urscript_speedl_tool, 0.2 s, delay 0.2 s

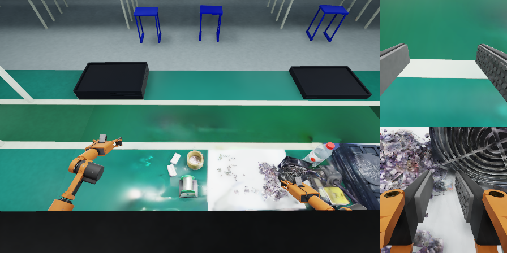R 481 907 333, -5 71 70, 100 0 8, 27. L -397 798 502, -1 66 75, 100 -1 1, 72. Base. Camera 925, 0 81 59, 100 0 0

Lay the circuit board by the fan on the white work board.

speedl(in_tool([-0.004, -0.008, -0.013, 0.00, -0.03, 0.00]), a=5) # right
rq_move(194) # right
speedl(in_tool([0.000, 0.000, 0.000, 0.00, 0.00, 0.00]), a=5) # left
rq_move(0) # left
set_base([0.000, 0.000, 0.00])
